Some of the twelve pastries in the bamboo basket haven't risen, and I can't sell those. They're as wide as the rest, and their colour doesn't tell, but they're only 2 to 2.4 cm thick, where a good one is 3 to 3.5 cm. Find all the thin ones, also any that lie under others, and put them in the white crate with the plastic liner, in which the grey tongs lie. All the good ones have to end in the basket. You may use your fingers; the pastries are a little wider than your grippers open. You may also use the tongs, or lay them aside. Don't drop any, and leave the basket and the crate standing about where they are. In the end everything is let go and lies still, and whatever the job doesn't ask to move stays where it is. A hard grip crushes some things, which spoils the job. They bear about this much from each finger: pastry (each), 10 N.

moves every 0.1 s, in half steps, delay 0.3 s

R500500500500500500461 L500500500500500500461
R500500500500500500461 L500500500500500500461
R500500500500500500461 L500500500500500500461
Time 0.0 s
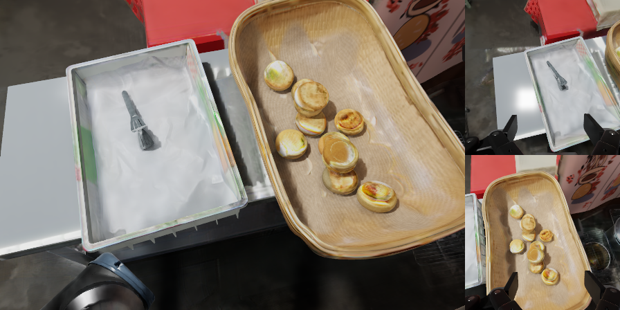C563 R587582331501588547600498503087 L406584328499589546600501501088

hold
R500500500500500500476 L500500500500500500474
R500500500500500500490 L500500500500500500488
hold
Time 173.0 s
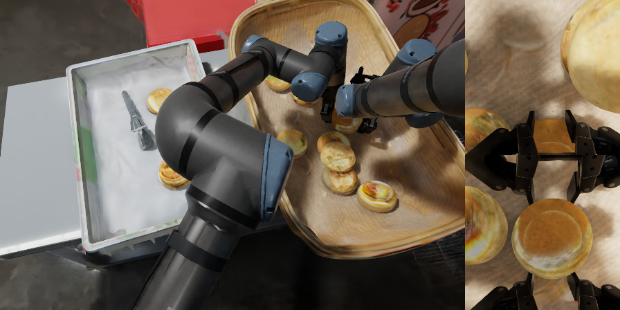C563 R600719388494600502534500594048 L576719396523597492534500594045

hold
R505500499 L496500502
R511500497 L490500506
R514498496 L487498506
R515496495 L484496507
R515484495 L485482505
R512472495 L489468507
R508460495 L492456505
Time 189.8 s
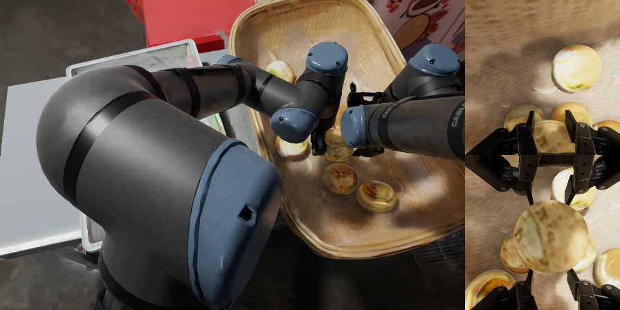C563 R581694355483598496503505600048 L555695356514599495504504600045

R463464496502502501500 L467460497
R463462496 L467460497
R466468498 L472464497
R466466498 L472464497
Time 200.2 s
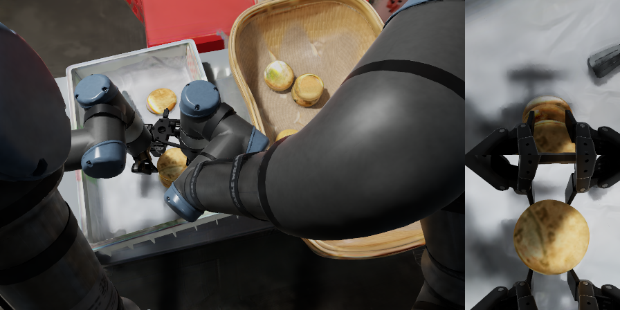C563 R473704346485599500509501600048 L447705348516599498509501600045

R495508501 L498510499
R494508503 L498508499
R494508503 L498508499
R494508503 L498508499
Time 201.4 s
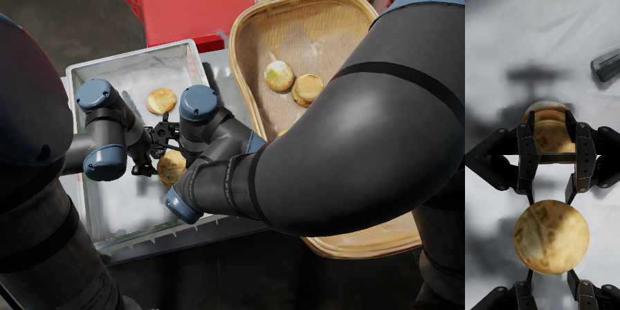C563 R472707346485599500509501600048 L446708348516599498509501600045

R496500502
R496500502
R496500502
R496500502
R496500502
R496500502
R496500502
R496500502
R496498502
R496498502
R501498503 L496500500
R506498501 L489500498
R509496501 L488498500
R511496502 L487496499
R511484502 L489484498
R508472502 L491472499
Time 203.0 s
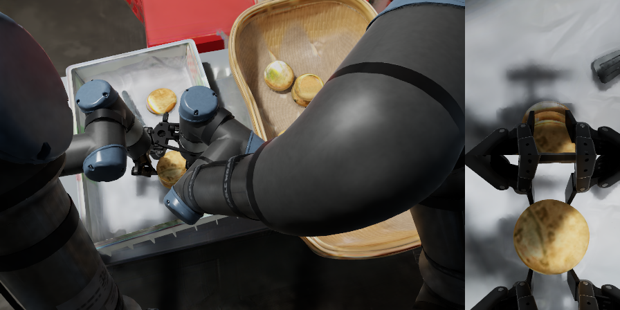C563 R472708346485599500509501600048 L446708348516599498509501600045

R505462503 L494462499
R503456502 L496454500
R503456502 L497454501
R503454502 L497452501
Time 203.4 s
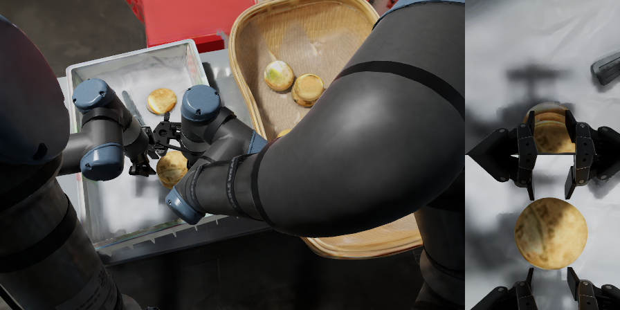C563 R473707346484599501509501600048 L445708348516599498509501600045

R503452502 L496452500
R503452502 L496450500
R503450502 L495450501
R503450502 L495448501
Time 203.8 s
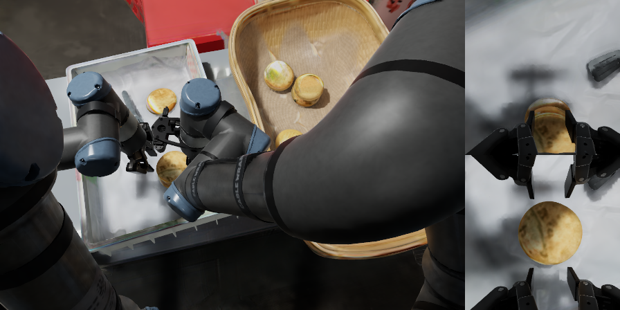C563 R473701346484599500509501600048 L445702348517599498509501600045

R502454504 L495456501
R504454505503500499539 L495454501502500501540
R504454505503500499539 L496454500502500501540
R504452505503500499539 L496452500502500501540
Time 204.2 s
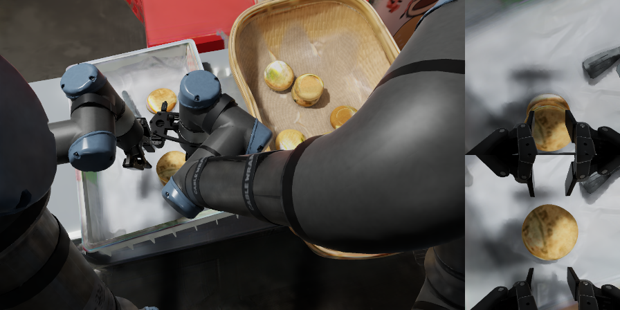C563 R473696345484599500509501600048 L444696348517599498509501600045

R503450502502500501539 L496450500502500501540
R503448502500500500524 L493450500500500500530
R502454501500500500510 L493454500500500500516
R502454504 L493454500
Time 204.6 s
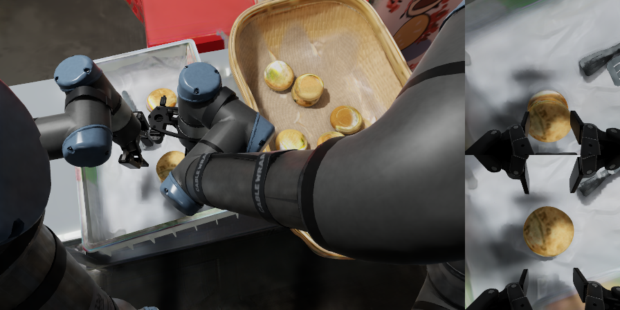C563 R474690346485599501509500600070 L444691348516599498509501600064

R502454504 L496454500
R502452504 L496452500
R502450504 L496450500
R503450502 L496450500
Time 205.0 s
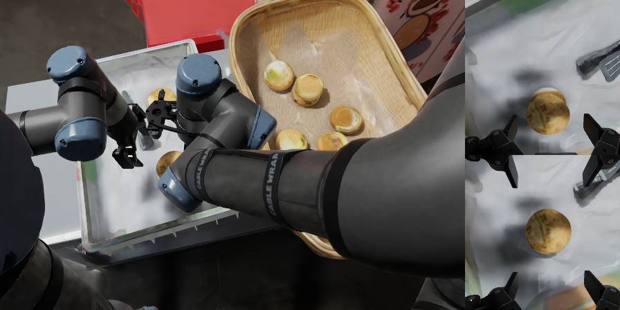C563 R474685345485599501509500600087 L443685348516599498509501600087

R503456502 L496454500
R502466504 L496466500
R502478504 L496478500
R502486504 L497488501
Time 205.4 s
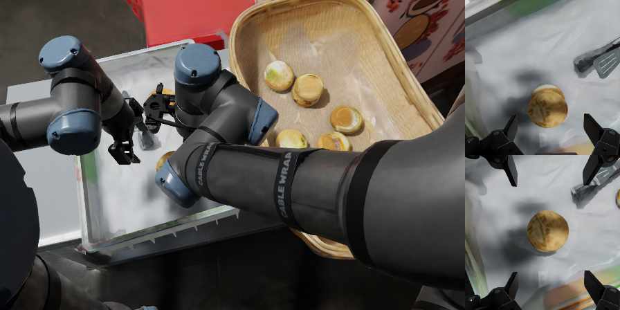C563 R474680345485599501509500600087 L443680348516599498509501600087

R502492504 L497492501
R501494503 L497496501
R501496503
R501498503
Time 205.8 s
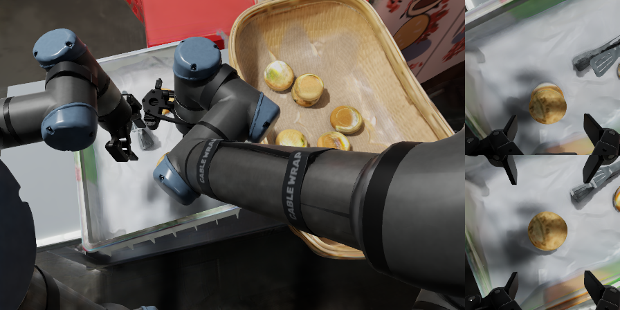C563 R475676345485599501509500600087 L443677348516599498509501600087

hold
hold
hold
hold
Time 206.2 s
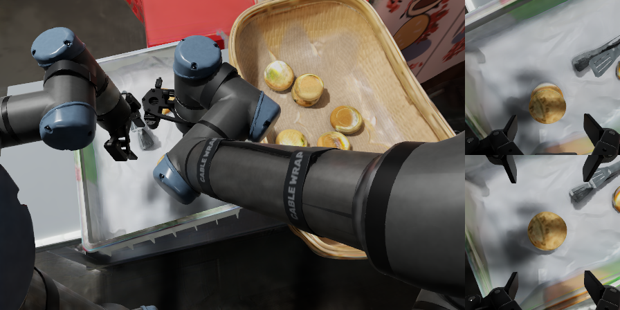C563 R475676346485599501509500600087 L443676348516599498509500600087

hold
hold
hold
hold
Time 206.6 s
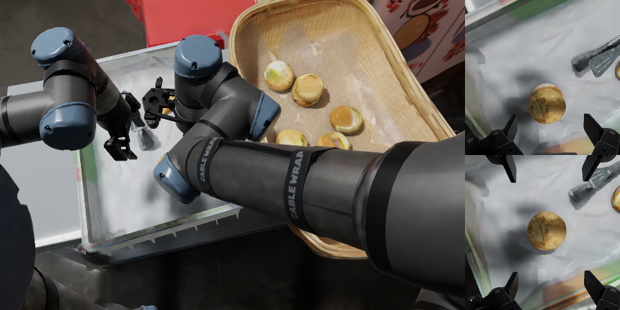C563 R475676346485599501509500600087 L443676348516599498509500600087

hold
hold
hold
hold
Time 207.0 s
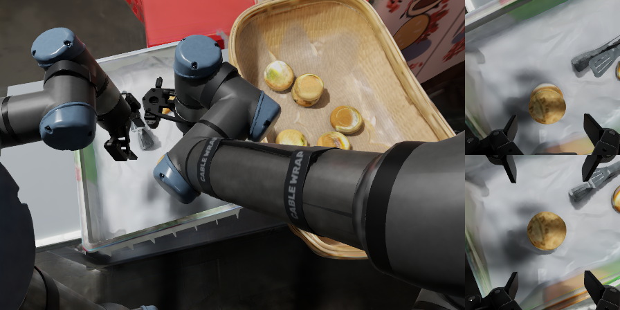C563 R475676346485599501509500600087 L443676348516599498509500600087

hold
hold
hold
hold
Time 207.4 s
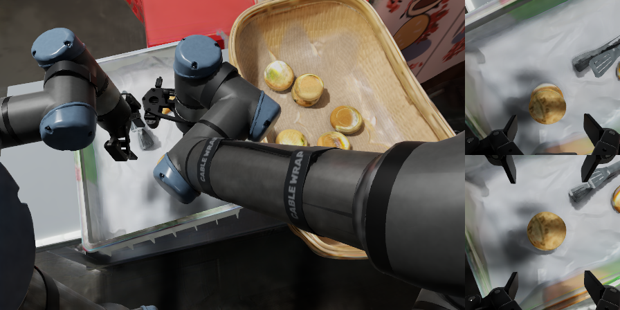C563 R475676346484599501509500600087 L443676348516599498509500600087

done
